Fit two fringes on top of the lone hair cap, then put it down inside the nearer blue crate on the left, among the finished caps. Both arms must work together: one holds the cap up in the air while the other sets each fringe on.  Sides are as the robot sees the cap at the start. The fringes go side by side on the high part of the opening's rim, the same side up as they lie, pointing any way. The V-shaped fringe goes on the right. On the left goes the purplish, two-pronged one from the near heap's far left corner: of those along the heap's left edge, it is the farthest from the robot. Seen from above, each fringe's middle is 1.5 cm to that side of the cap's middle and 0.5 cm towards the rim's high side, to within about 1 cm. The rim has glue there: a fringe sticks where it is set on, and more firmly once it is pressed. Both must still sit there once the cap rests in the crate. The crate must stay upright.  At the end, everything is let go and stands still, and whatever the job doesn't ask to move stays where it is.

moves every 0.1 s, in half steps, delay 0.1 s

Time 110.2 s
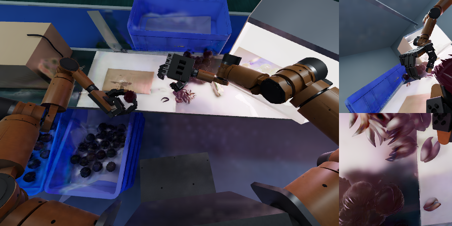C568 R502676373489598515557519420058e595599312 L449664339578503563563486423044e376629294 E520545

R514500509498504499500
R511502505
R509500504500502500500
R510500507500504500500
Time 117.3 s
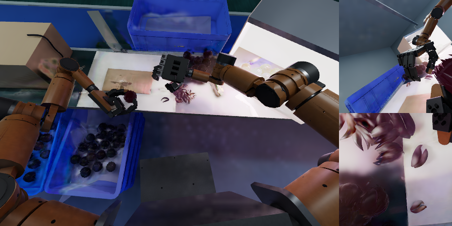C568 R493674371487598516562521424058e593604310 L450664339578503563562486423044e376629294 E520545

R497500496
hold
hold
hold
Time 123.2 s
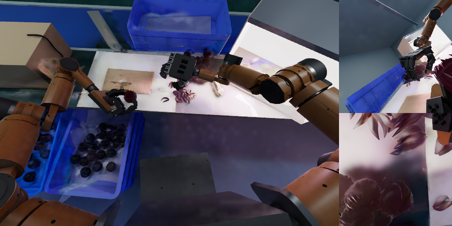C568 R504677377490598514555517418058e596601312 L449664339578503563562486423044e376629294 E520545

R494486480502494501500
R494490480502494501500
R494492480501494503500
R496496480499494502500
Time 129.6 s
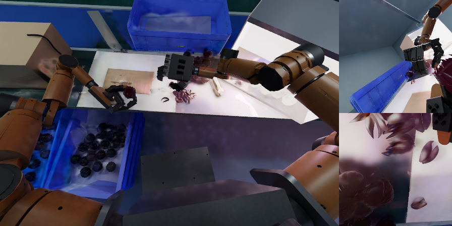C568 R499674371483597516570524433058e595597323 L448664346576503565565486425044e376629298 E520545

R500504500
R500504500
R500506500
R500506500
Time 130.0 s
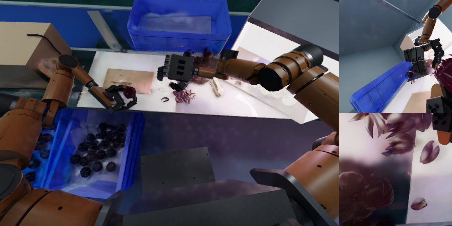C568 R499675371483597516570524433058e595598323 L448664346576503565565486425044e376629298 E520545

R500504500
R500504500
R500506500
R500504500
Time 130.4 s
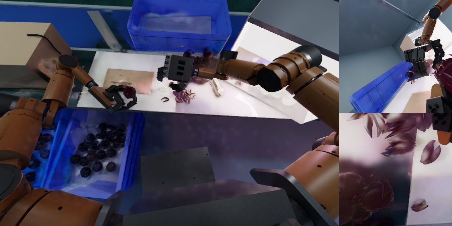C568 R499676371483597516570524433058e595599323 L448664346576503565565486425044e376629298 E520545

R500502500
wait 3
R504500502
R505500503
R504500502502502501500
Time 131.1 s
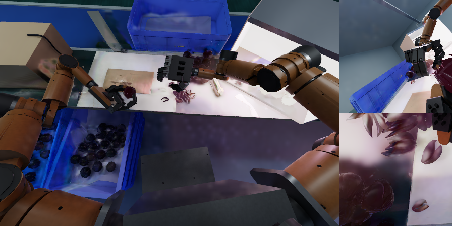C568 R500676371483597517570524432058e595599323 L448664346576503565565486425044e376629298 E520545

R504500502
R504500500
R504500502500502500500
R504500502
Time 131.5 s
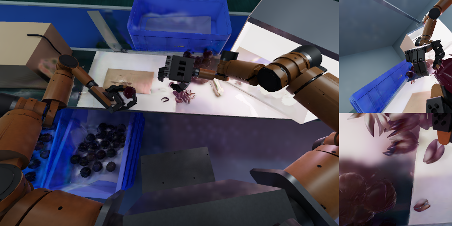C568 R501676371483597517569524432058e595599323 L448664346576503565565486425044e376629298 E520545

R504500502499502502500
R504500505
R505500503500502500500
R504500502
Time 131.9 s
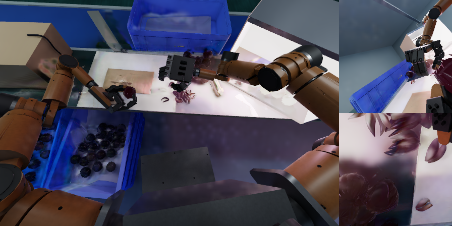C568 R502676372482597517568525431058e596599324 L448664346576503565565486425044e376629298 E520545

R504498502500502500500
R504500502
R504500502500502500500
R505500503
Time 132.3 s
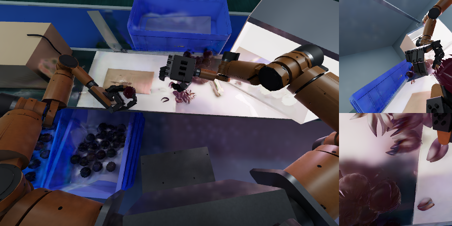C568 R502676372483597518567525430058e596598324 L448664346576503565565486425044e376629298 E520545

R504498502500502500500
R504498502
R504500502500502500500
R504500502
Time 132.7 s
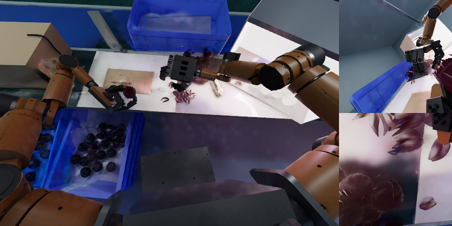C568 R503676373483597518566525429058e596597324 L448664346576503565565486425044e376629298 E520545

R504498502500502500500
R504500505
R504500502500502500500
R504500502500504500500
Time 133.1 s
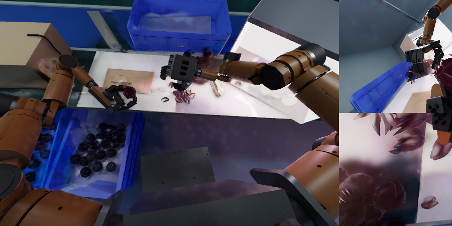C568 R504676373484597519565525428058e596597324 L448664346576503565565486425044e376629298 E520545

R504498502
R504500502
R504500502502502501500
R505500503
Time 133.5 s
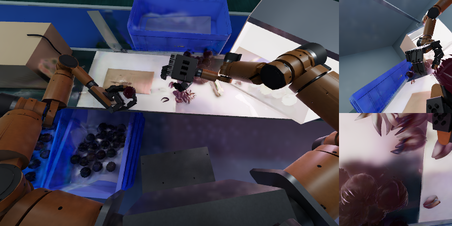C568 R505676374484597520563526427058e596596324 L448664346576503565565486425044e376629298 E520545

R504500502499502502500
R504500502
R504502502500502500500
R504502502
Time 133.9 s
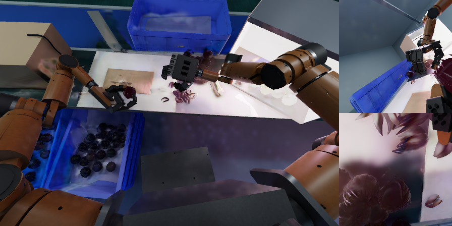C568 R506677374483597520562526426058e597596324 L448664346576503565565486425044e376629298 E520545

R504500502500502500500
R505500503
R504500502500502500500
R504500502
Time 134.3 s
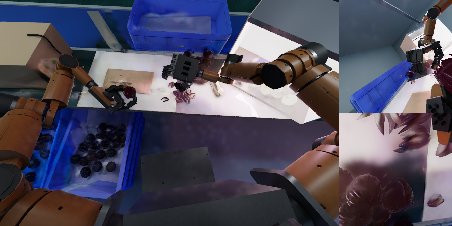C568 R507677375484597520561526425058e597596324 L448664346576503565565486425044e376629298 E520545

R504500502500502500500
R504500502
R504500502500502500500
R504500505
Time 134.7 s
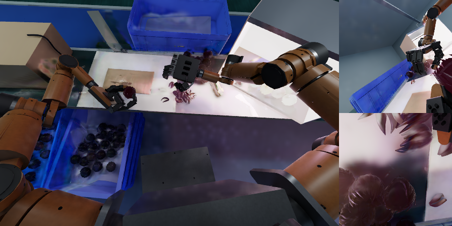C568 R507677375484597520560526424058e597596324 L448664346576503565565486425044e376629298 E520545

R504500502500502500500
R504502502
R504500502499502502500
R504500502500504500500
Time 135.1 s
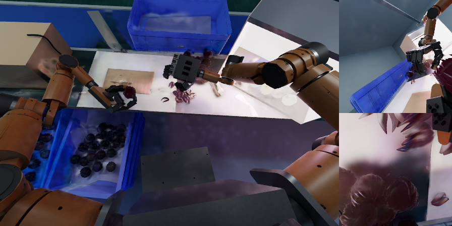C568 R508677376484597521559526423058e597595325 L448664346576503565565486425044e376629298 E520545

R504502502
hold
R500504500
R500504500
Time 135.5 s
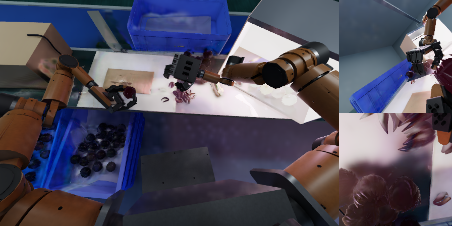C568 R509678376485597521558526423058e597596325 L448664346576503565565486425044e376629298 E520545

R500504500
R500504500
R500504500
R500504500
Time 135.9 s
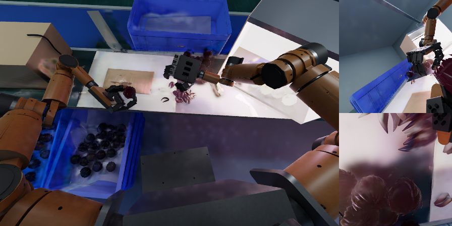C568 R509679376485597521558526423058e597596325 L448664346576503565565486425044e376629298 E520545

R500504500
R500504500
R500506500
R500504500
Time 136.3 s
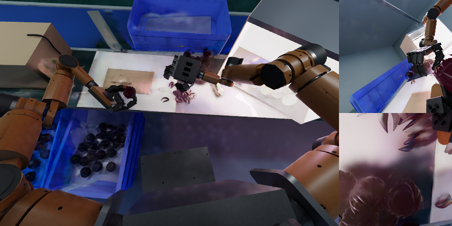C568 R509680376485597521558526423058e597597325 L448664346576503565565486425044e376629298 E520545

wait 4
R500502500
R500504500
R502504501
R500500500
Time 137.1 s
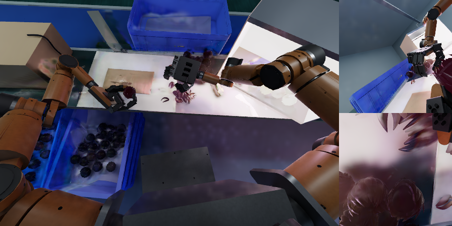C568 R509680376484597521558526423058e597598325 L448664346576503565565486425044e376629298 E520545

R500500500
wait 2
R495500502
R490500502
R487502500
R485502499
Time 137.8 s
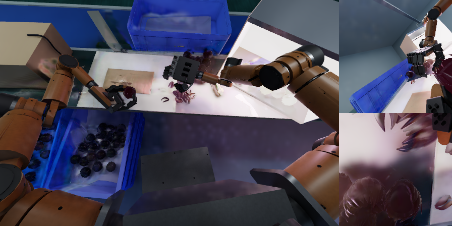C568 R507681376485597521558526423058e597599324 L448664346576503565565486425044e376629298 E520545

R484502496
R482502495
R482500495
R480500494
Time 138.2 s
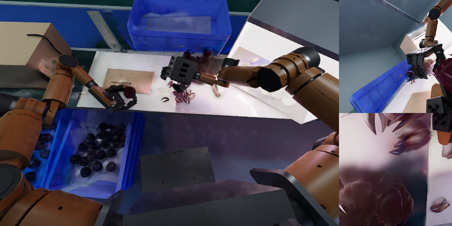C568 R503681376485597521558526423058e595600323 L448664346576503565565486425044e376629298 E520545

R480500492
R480500490
R484494492
R488488494
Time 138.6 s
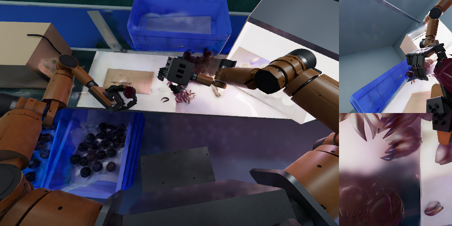C568 R499681374485597521558526423058e593600322 L448664346576503565565486425044e376629298 E520545

R491478495
R491472495498498499500
R490480497
R489490499
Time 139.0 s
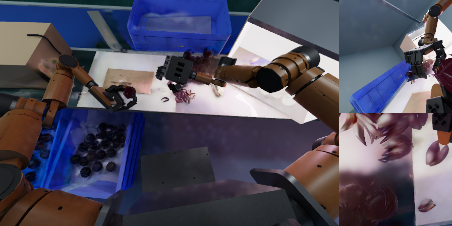C568 R497676373485597520559525423058e592597321 L448664346576503565565486425044e376629298 E520545

R490494497500498500500
R492494498
R494494499498498499500
R492496498
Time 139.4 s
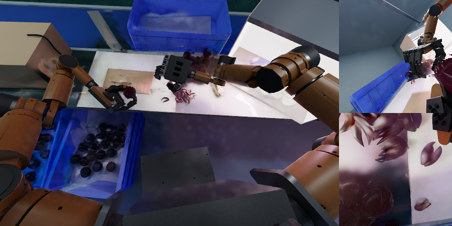C568 R495675372485597519560524424058e592597321 L448664346576503565565486425044e376629298 E520545

R493496501
R494496499
R495496497500498500500
R495496497
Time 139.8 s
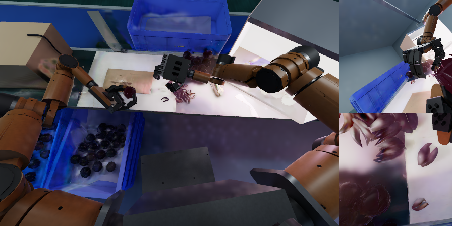C568 R494675372485597519561524424058e591596320 L448664346576503565565486425044e376629298 E520545

R496498500
R496498500498498499500
R496498498
R497496501
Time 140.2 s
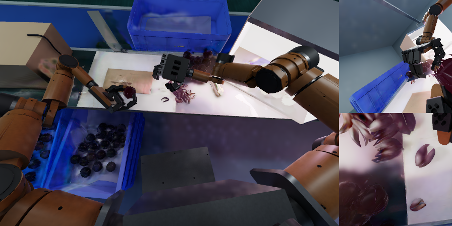C568 R493674372485597518561523425058e591597320 L448664346576503565565486425044e376629298 E520545

R496496500
R496498498
R496498498
R496496500498500499500
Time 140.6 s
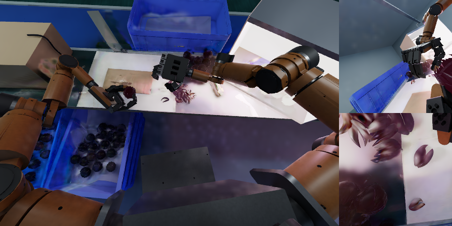C568 R492674372485597518561523425058e591596320 L448664346576503565565486425044e376629298 E520545

R496496500
R496498500
hold
hold
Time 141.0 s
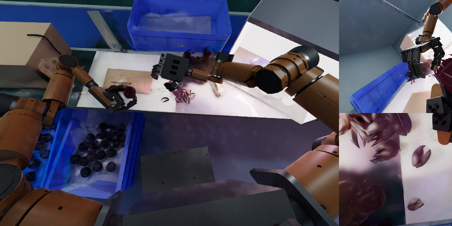C568 R492673372486597517561522424058e591596320 L448664346576503565565486425044e376629298 E520545

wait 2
R512500504
R523502508502500501500
R524504510503502499500
R524504510502504501500
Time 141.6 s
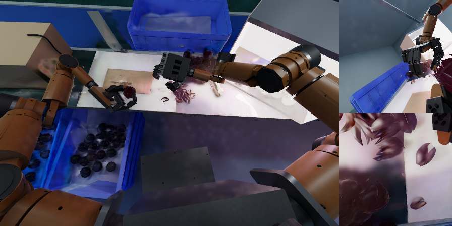C568 R495674373486597518561523424058e592596321 L448664346576503565565486425044e376629298 E520545

R516500508
R514502507
R517504507502502501500
R519504507
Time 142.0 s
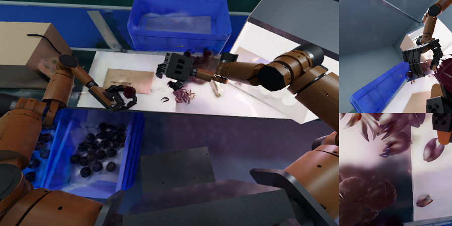C568 R499675375485597520560525424058e594595322 L448664346576503565565486425044e376629298 E520545

R515502506
R514502507500502500500
R512502506
R512500504
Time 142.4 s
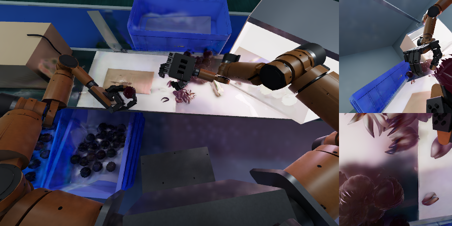C568 R503675376485597520559525423058e595595323 L448664346576503565565486425044e376629298 E520545

R507500504502502501500
R505502503
R506506501
R507506504
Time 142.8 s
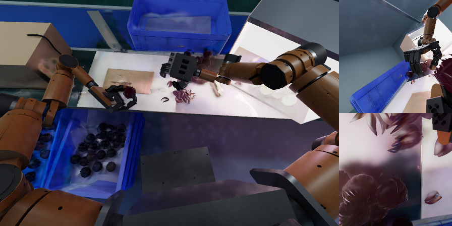C568 R504676377485597521558526423058e596595323 L448664346576503565565486425044e376629298 E520545

R505504503
R505504503
R505504503
R504502502
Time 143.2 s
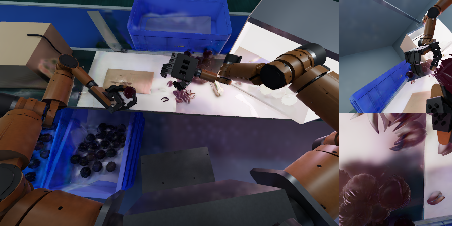C568 R505677377485597521558526423058e596596324 L448664346576503565565486425044e376629298 E520545

R502502501
R502502501
R502504501
R500504500
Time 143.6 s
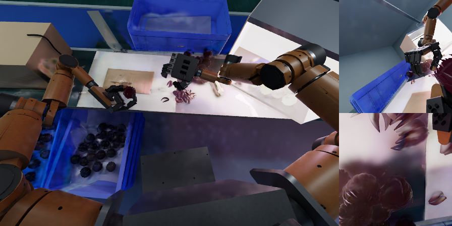C568 R505678377485597521558526423058e596597324 L448664346576503565565486425044e376629298 E520545

R500504500
R500504500
R500504500
R500504500
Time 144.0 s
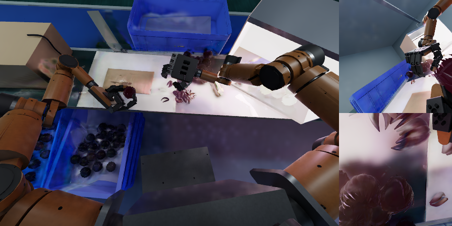C568 R505679377485597521558526423058e596598324 L448664346576503565565486425044e376629298 E520545

R500504500
R500504500
R500504500
hold
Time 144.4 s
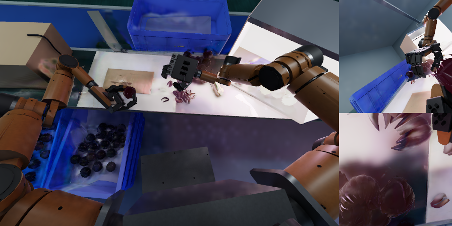C568 R505679377485597521558526423058e596599324 L448664346576503565565486425044e376629298 E520545

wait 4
R500502500
R500504500
R500504500
R500504500
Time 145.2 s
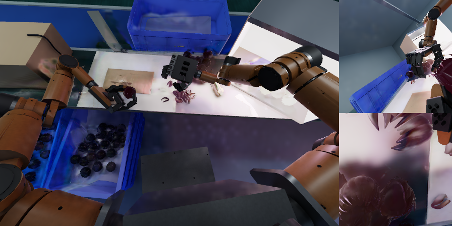C568 R505680377485597521558526423058e596599324 L448664346576503565565486425044e376629298 E520545

R500504500
R500504500
R500504500
R500504500
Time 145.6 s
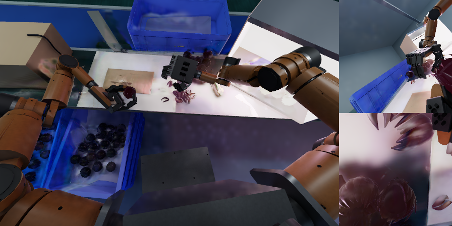C568 R505681377485597521558526423058e596600324 L448664346576503565565486425044e376629298 E520545

R500504500
R500506500
R500506500
hold
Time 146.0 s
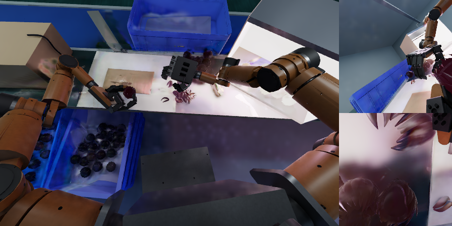C568 R505682377485597521558526423058e596601324 L448664346576503565565486425044e376629298 E520545

R500504500
R500500500
R500500500
hold
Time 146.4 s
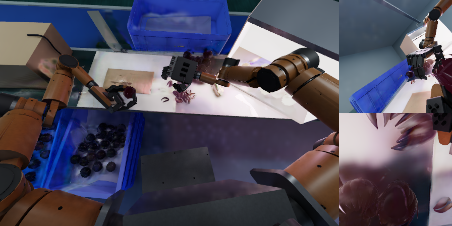C568 R505682377485597521558526423053e596602324 L448664346576503565565486425044e376629298 E520545

hold
hold
R499502502500500500490
R499504502500500500490
R499504502
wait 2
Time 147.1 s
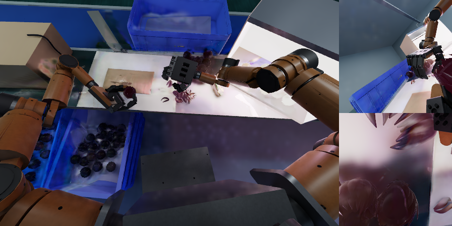C568 R505683378485597521558526423048e596602324 L448664346576503565565486425044e376629298 E520545

hold
hold
R500502500500500500492
R500504500500500500492
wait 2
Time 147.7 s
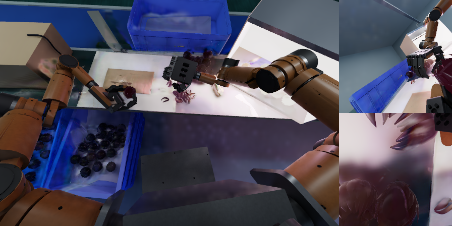C568 R505683378485597521558526423040e596603324 L448664346576503565565486425044e376629298 E520545

hold
hold
R500502500500500500494
R500504500500500500494
hold
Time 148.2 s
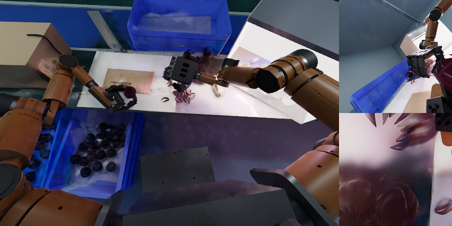C568 R505684378485597521558526423033e596603324 L448664346576503565565486425044e376629298 E520545

hold
hold
hold
R500488500
R500474500
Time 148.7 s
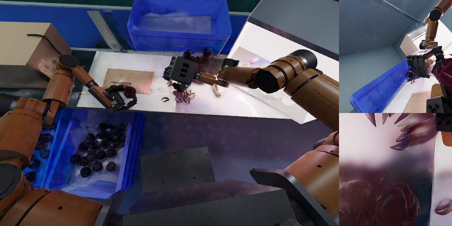C568 R505682377485597520558526423034e596601324 L448664346576503565565486425044e376629298 E520545

R499470502
R499470502
R499482502
R500496500
